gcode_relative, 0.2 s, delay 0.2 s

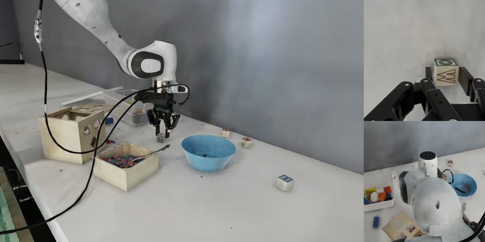R 584 -118 32, 0 0 -100, -33 94 0, 41. Camera 66 -736 362, 67 67 -32, 71 -70 5

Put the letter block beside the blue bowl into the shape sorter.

G91 G1 X0.3 Y-0.3 Z2.8 A0.0 B-0.1 C0.0 S0.0
